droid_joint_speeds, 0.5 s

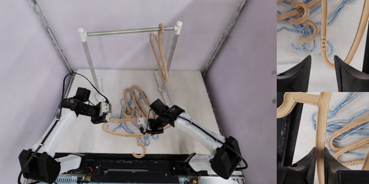R joints 41 79 63 -58 -30 -59, 165 -83 150, -15 53 -83, 97 26 -1, 12. L joints -10 73 64 -62 43 68, 235 173 194, 12 -72 -68, -99 -11 -7, 41. Camera -116 -4 958, 57 0 -82, 1 -100 1

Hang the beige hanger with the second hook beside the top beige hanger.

[-0.01, 0.00, 0.00, 0.00, -0.02, -0.02, 1.00, 0.01, -0.01, -0.01, -0.01, -0.02, 0.03, 0.52]
